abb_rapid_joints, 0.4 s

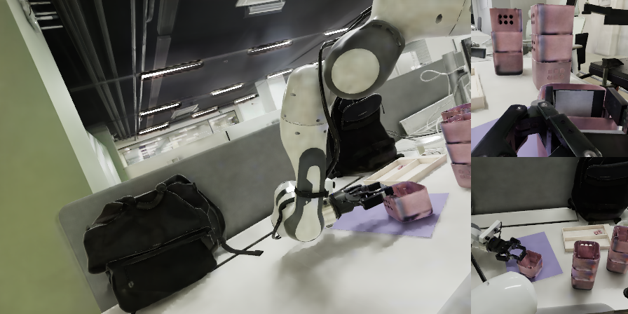R joints 41 66 -14 -83 -34 70 -29, 450 32 103, -38 -92 2, -92 38 0, 53. Camera -83 600 399, 95 -30 -7, -31 -88 -36
MoveAbsJ [40.9,66.0,-14.2,-82.7,-33.5,70.3,-28.6], vmax, fine, tool0;
g_MoveTo 53.3;

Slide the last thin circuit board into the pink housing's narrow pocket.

MoveAbsJ [39.9,66.9,-13.7,-80.7,-32.2,69.5,-28.3], vmax, fine, tool0;
g_MoveTo 13.6;
